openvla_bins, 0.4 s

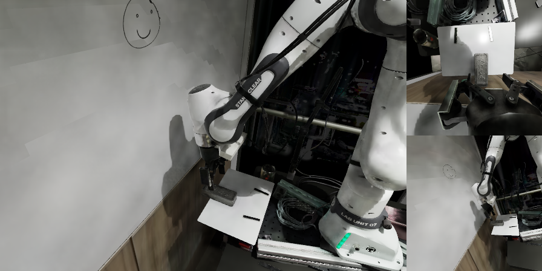R 51 165 824, 18 87 45, -47 48 -74, 89. Camera 717, 0 -84 -54

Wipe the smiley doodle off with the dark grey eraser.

129 136 134 128 128 128 254
